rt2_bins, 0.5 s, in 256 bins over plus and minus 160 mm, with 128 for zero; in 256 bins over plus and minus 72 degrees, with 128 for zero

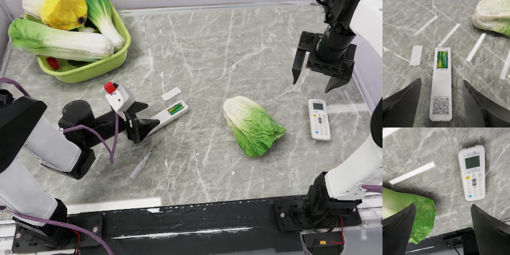R 306 -337 134, 21 -10 -97, -40 -92 1, 80. L 276 87 77, 52 -84 -12, -85 -53 1, 59. Camera -130 9 715, 48 -4 -87, -8 -100 0

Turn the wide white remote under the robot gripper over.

0 94 100 112 125 123 139 17 128 128 128 128 128 128 78
